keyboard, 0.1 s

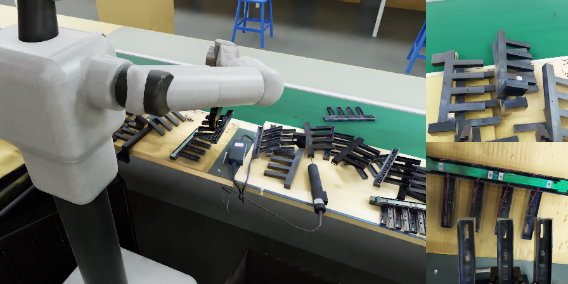R 3 740 1073, -9 100 1, 33 2 94, 14. L -363 642 1225, 43 58 69, 84 1 -54, 70. Camera 836, 0 60 80, 100 0 0

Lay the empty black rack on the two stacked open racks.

R> d15 f1 s1 q1 l1 x14
